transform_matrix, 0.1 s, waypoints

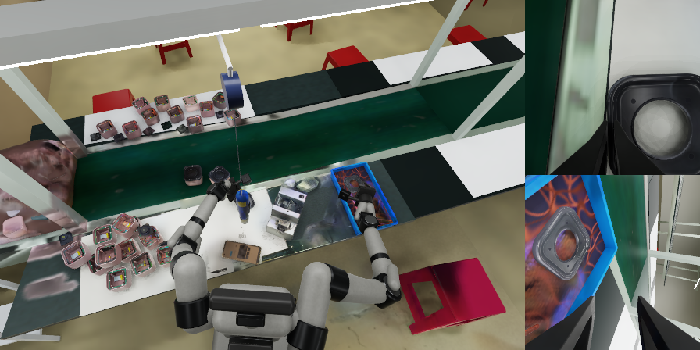R 589 -438 155, 91 -11 -41, 41 -4 91, 35. L 567 123 27, 22 -45 -87, -89 -45 0, 5. Camera -82 -20 1304, 51 3 -86, 8 -100 2
right matrix: 0.122 0.406 0.906 0.589 0.993 -0.043 -0.114 -0.438 -0.007 0.913 -0.408 0.155; gripper: 0.035
left matrix: 0.395 -0.891 0.225 0.567 -0.771 -0.454 -0.446 0.123 0.499 0.003 -0.867 0.027; gripper: 0.005

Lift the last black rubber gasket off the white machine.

right matrix: 0.111 0.415 0.903 0.589 0.994 -0.038 -0.104 -0.439 -0.009 0.909 -0.416 0.155; gripper: 0.036
left matrix: 0.376 -0.902 0.212 0.569 -0.776 -0.431 -0.460 0.119 0.506 0.008 -0.862 0.042; gripper: 0.000
